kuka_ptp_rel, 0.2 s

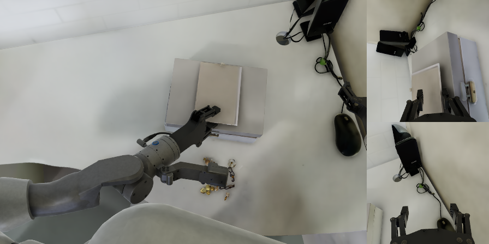R joints -7 20 0 -124 31 60 -11, 474 -234 226, 82 10 -57, 12 -99 -1, 72. L joints 4 45 55 -121 37 34 -2, 350 40 125, 77 -46 -45, -55 -12 -83, 33. Camera 126 37 917, 23 8 -97, 32 -95 0

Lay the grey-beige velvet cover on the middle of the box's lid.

L: PTP_REL {A1 0.74, A2 0.21, A3 -0.02, A4 -0.96, A5 -0.59, A6 0.45, A7 -0.23}
L: GRIP(33.6)
